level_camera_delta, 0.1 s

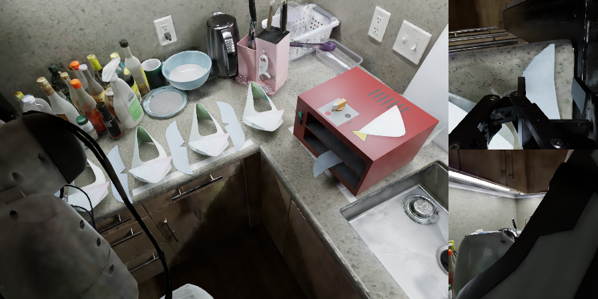R -635 822 400, -20 97 -11, -92 -22 -32, 54. Camera 862, -8 79 61, 99 10 0

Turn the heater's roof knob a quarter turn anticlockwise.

R536440507496502506501
